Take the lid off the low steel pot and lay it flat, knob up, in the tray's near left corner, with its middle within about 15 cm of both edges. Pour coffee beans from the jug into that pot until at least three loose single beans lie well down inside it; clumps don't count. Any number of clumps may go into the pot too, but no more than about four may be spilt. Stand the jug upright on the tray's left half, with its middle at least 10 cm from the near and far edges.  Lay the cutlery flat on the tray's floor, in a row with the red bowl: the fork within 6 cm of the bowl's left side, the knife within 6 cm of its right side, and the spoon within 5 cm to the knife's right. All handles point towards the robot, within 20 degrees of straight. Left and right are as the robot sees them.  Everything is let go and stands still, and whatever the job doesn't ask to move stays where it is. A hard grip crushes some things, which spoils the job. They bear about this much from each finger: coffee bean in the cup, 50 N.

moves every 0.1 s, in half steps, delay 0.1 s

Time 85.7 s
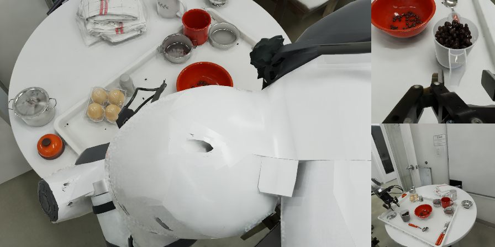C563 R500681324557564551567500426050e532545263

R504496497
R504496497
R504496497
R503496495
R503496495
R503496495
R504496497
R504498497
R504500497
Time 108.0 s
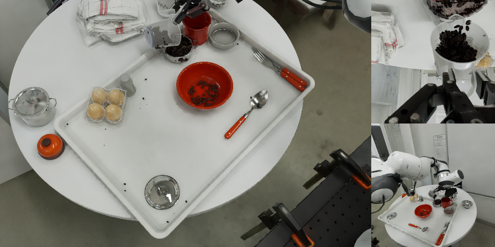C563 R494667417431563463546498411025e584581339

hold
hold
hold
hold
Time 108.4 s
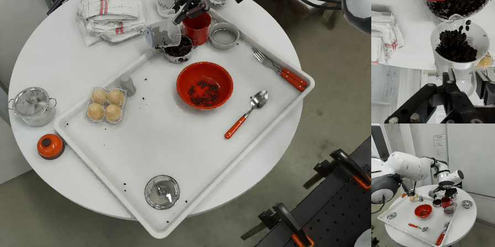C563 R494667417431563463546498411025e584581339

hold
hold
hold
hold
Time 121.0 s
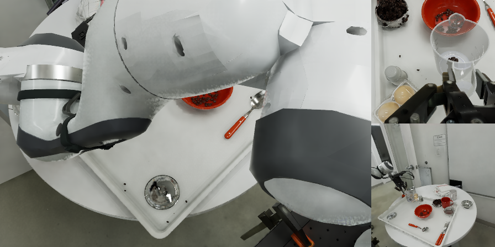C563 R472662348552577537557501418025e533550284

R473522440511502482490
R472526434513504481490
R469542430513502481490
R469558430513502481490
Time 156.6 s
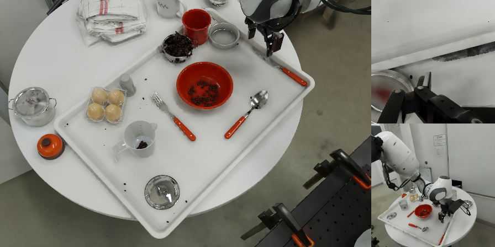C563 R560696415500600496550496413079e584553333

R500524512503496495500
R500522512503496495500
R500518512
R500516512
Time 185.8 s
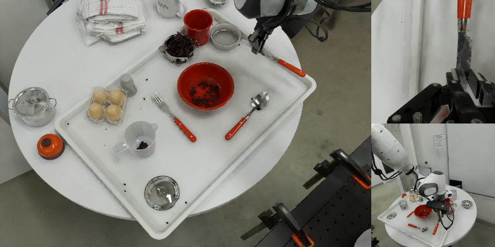C563 R555686406497600497435496424016e575543324

R401506503488522512490
R401516503488522512490
R401524503488522512490
R425524503490516510490
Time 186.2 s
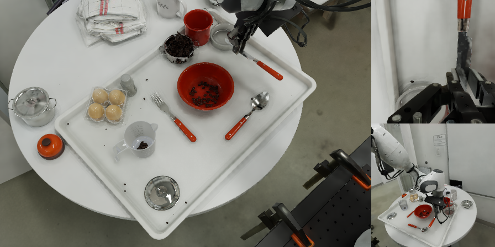C563 R541687406492599493428489431016e572546325

R440534502492512510490
R448542503493512507490
R462534503493510507490
R468538502495508507490
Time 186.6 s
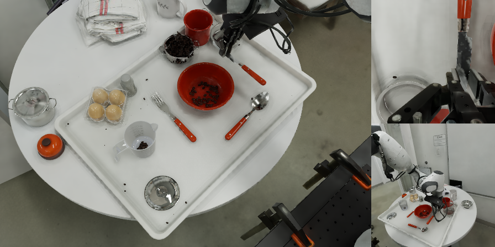C563 R533691407489599490425485436016e569552326

R472538501495506507490
R478528500497506505490
R480528501497504505490
R482526501497504505490
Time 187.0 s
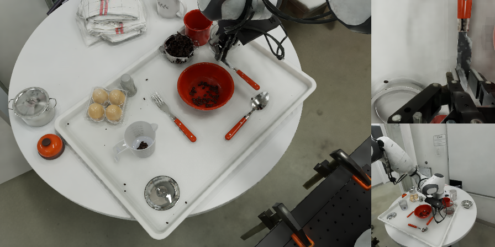C563 R530696407488599489424484437016e568557328

R484520501497504507490
R486520500499504506490
R488518500499504506490
R488516502499504506490
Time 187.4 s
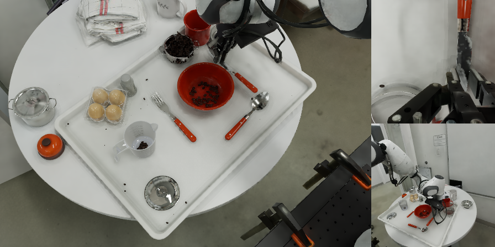C563 R530700407488599489424484438016e567559329

R488516502499502506490
R489518504499502506490
R489516504501502506490
R489514504501502506490
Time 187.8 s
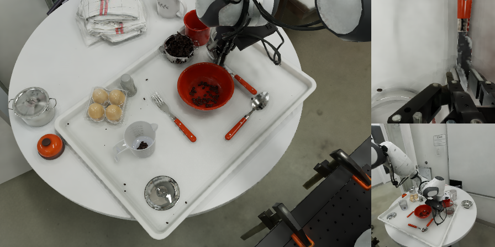C563 R529702406488599488423483438016e567561329

R489510504501502506490
R489506504501502506490
R490502504501502506490
R490500504501504506490
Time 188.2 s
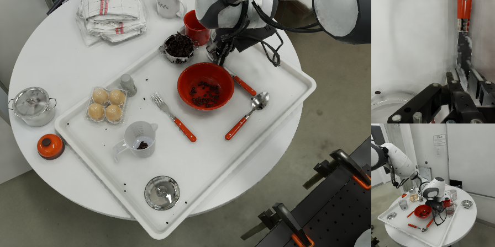C563 R529703406488599488424483438016e567562330

R490500504501504506490
R492500503
R494502501
hold
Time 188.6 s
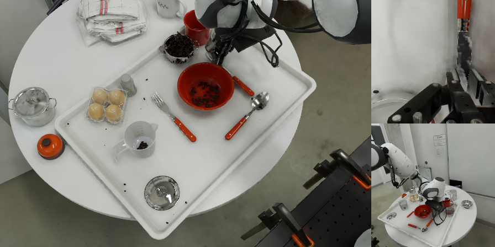C563 R528703407486598489422482439016e567562330

hold
hold
hold
hold
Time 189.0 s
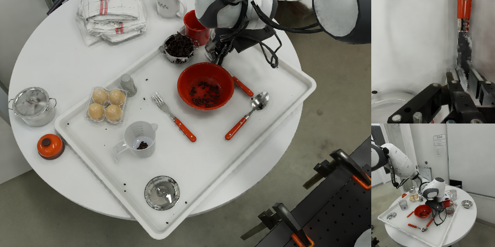C563 R528704407485598489423482439016e567563330

hold
hold
R500500500500498500514
R502500500500500500509
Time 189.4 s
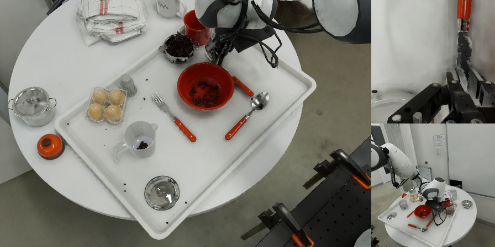C563 R528704407485598489423482439016e567563330

R502500500500500500509
hold
hold
hold
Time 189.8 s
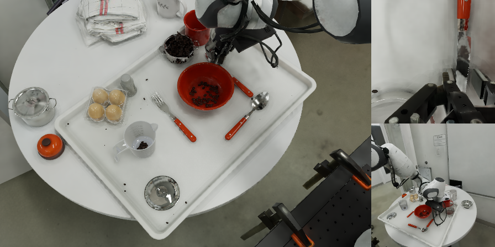C563 R528703407485598489423482439025e567562330

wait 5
R500484500
R500466500
R501428494500502500500
R502388489500506498500
R508378464499518496500
R515380436497530494500
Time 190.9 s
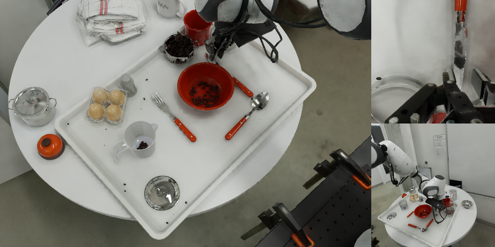C563 R527697409484598491423482439025e568559329

R520412407496542490500
R524442392498552490500
R527466388500556488500
R531480385500558488500
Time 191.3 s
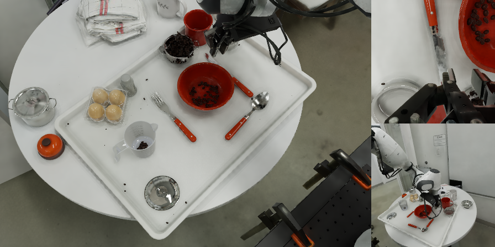C563 R527686402484598493413482455025e567546322

R531482389500558488505
R530478393500560488505
R528474396500560488505
R527472398500560490500
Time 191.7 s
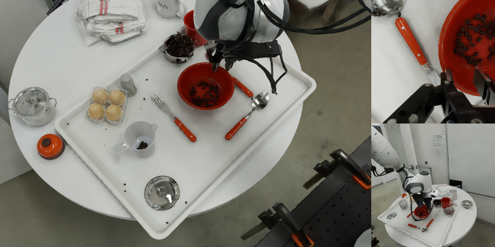C563 R529687388487599497403487481030e564539315

R527472398500560490500
R527474400500560490500
R527476400500560490500
R525476400498560490500
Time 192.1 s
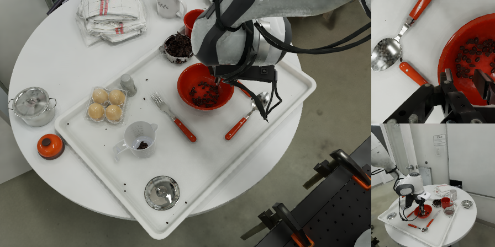C563 R531687376492600500401492509031e560534307

R523476401499560492505
R524478402499560492505
R524484404499558492500
R524490404497558494500
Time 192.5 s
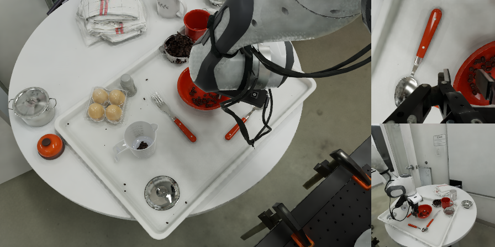C563 R533687363496600501407496536036e556531299

R522504415497554494500
R521516423497550494500
R517510448499534496500
R512518463500526498500
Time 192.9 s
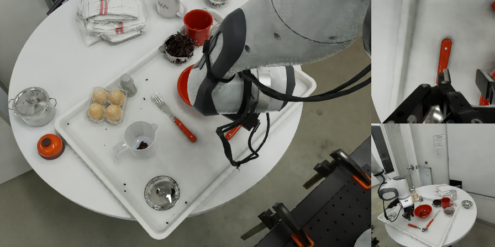C563 R535689352499600500417499556036e554530294

R509528472500520498500
R509526480500516498500
R508530486500512498500
R507528493500510498500
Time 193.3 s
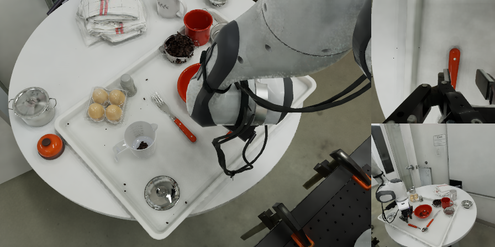C563 R536692347500600500423500564036e552531294

R504522497500508500500
R500520500500508500500
R498520502500506500500
R498518502
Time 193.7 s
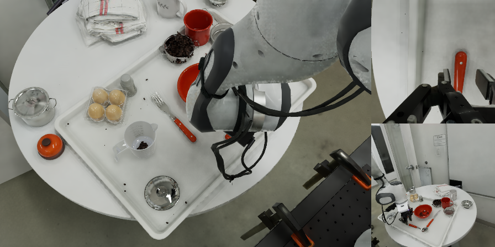C563 R537696346501600500424501565036e551534296

R497518505
R499520504
R499516504
R499512504
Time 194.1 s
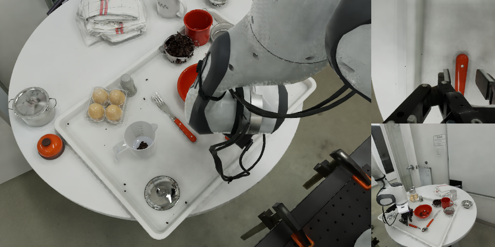C563 R537699346501600499425501566036e550536297

R499510504
R499504504
R499502504
R499500504
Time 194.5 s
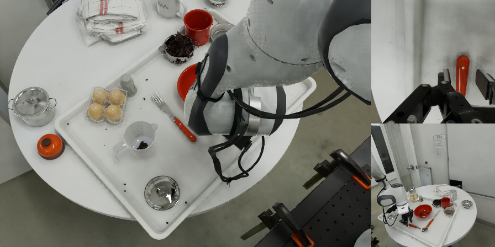C563 R537700346501600499425501567036e549537298

R499500504
hold
hold
hold
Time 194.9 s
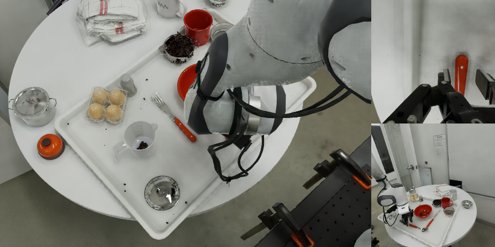C563 R537700346501600500426501567036e549537299

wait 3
R498504502
R496510503
R497516505
R496520503
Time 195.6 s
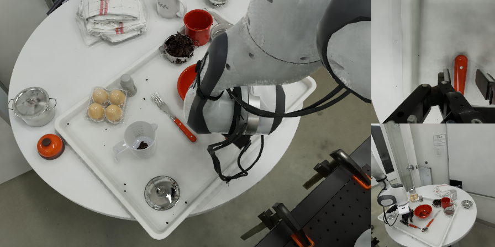C563 R536701346501600500426501567036e549537299

R498518502
R500514502
R500510502
R498508502
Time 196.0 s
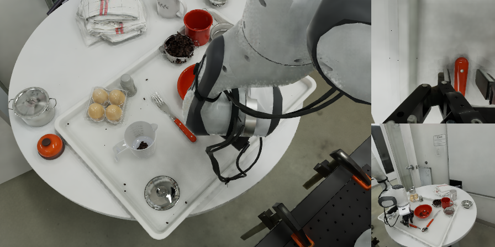C563 R536703347501600500426501567036e549539301

R498508502
R498508502
R500508502
R500508502
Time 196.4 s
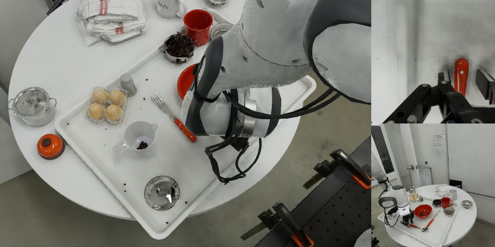C563 R536704347501600500426501567036e548540301

R500508502
R500508502
R500510502
R500510500
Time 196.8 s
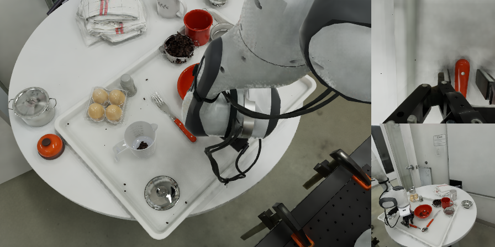C563 R536705347501600500426501567036e548541302

R500512500
R500514500
R500500500
hold
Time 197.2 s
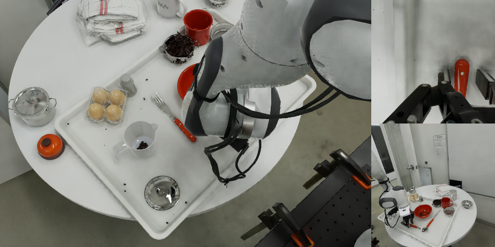C563 R536705347501600500426500567036e548541302

hold
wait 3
R500500500500500500464
R500500500500500500464
R502500498500500500467
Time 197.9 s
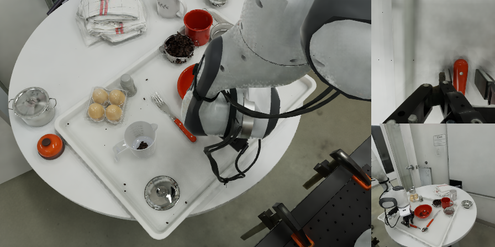C563 R536705347500600500426500567029e548541302

R504502497500500500476
R503496495500500500484
R503496495500500500485
R503496495500500500485
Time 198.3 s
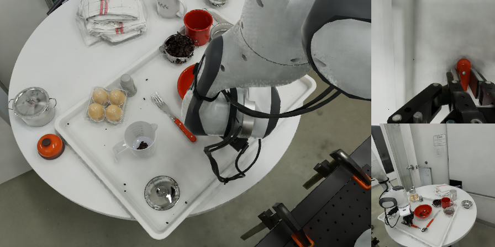C563 R536705347500600500426500567016e549541302

R503496495
R503496495
R503496495
R503496495
R503488495
R503480495
R503458495
R502436498
R497412496
R493394493
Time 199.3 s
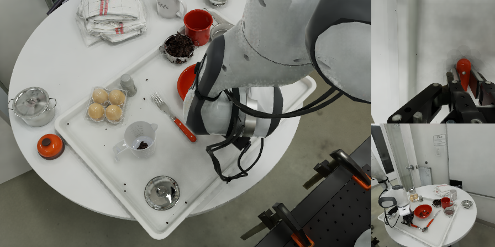C563 R537703348501600501425500567016e549540301

R492398487
R495406485
R497434482
R501458484
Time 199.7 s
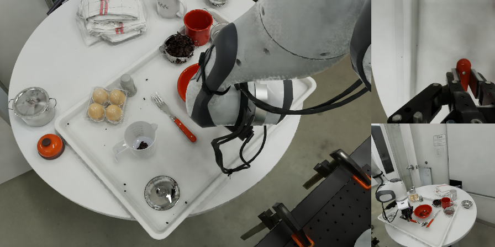C563 R536691349501600502425499566016e551531293

R502476487
R501486492
R499488494
R495488495
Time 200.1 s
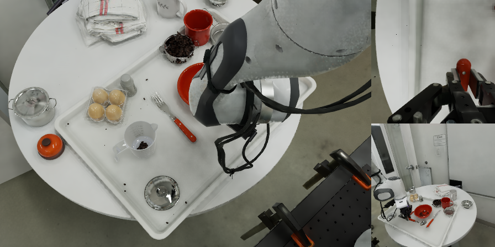C563 R537687347500600501425499566016e553528290

R495488495
R495490497
R498492498
R500496500
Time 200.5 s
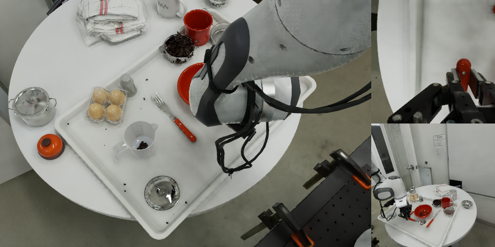C563 R536686347500600500426500567016e554527290

hold
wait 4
R503504506500494500490
R506504511500488500490
R515506526500474500490
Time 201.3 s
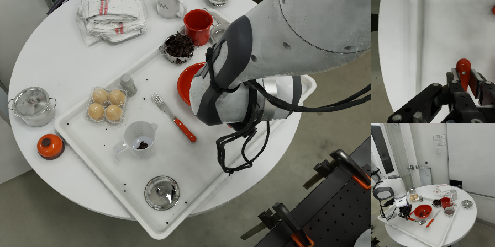C563 R536686347500600500426500567016e555526289

R523508539500460500490
R529512552500450500490
R529514560500446500490
R526516565498444502490
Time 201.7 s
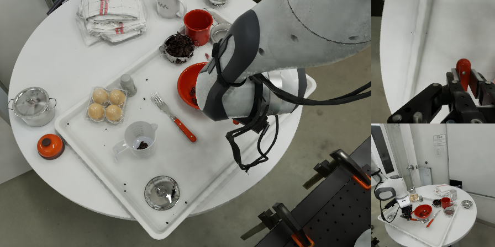C563 R539686349501600500416501555016e556526291

R523520563498442502490
R521524563498440502490
R521526563498440500490
R521528561500440500490
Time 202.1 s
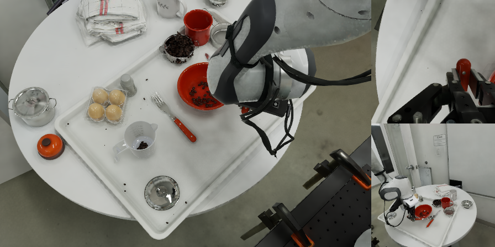C563 R545686358501600500404501527016e560527298

R521528561500440500490
R521530561498440500490
R521528563498440502490
R522528565498440502490
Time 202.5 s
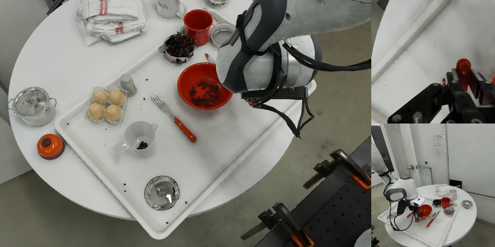C563 R549687365501600501400501498016e563529304

R522528565498440502490
R521530563498440502490
R519532564498440502490
R517538562498440502490
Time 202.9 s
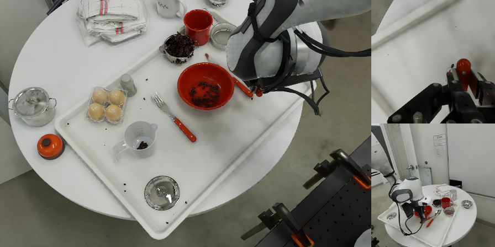C563 R554688373501600501405501470016e567531309

R517542562498442502490
R514552554498448502490
R511558549498456502490
R502552536498470502490
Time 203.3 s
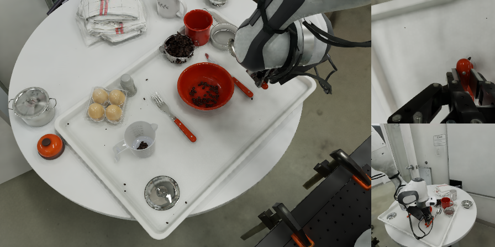C563 R558691380501600501416501446016e571534315

R497552529500478502490
R492550526500482502490
R490542522501486504490
R492542522501490504490
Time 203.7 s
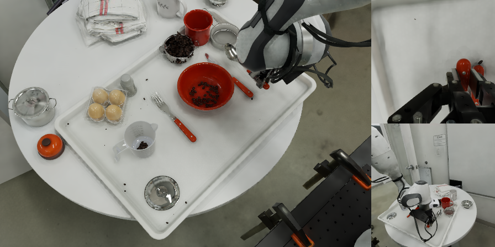C563 R559696382502600500422501438016e572538319

R493540519503492504490
R493538519503494504490
R493540517503494504490
R491540518503494504490
